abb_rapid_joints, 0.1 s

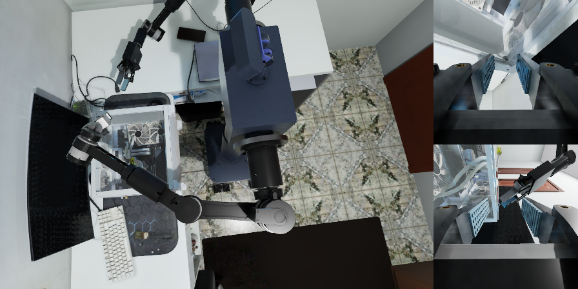R joints -42 35 -64 -162 68 132, 533 -223 279, 36 93 6, -2 -5 100, 48. L joints -1 100 -29 79 -58 26, 627 -61 289, 32 -45 -83, 87 49 7, 32. Camera 152 318 1271, -2 -21 -98, -99 12 0
T_ROB_R: MoveAbsJ [-42.0,35.0,-64.2,-162.4,68.2,132.2], vmax, fine, tool0;
T_ROB_R: g_MoveTo 47.6;
T_ROB_L: MoveAbsJ [-0.8,99.5,-28.7,79.1,-58.4,26.3], vmax, fine, tool0;
T_ROB_L: g_MoveTo 31.7;

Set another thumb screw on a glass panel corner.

T_ROB_R: g_MoveTo 49.8;
T_ROB_L: g_MoveTo 34.1;
